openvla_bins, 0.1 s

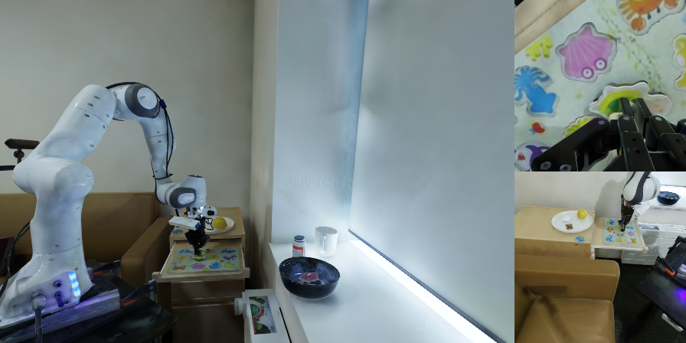R -267 360 1138, -1 99 13, -86 -7 50, 11. Camera 506, 0 -99 -13

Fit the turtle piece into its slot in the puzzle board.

128 129 128 128 128 128 1
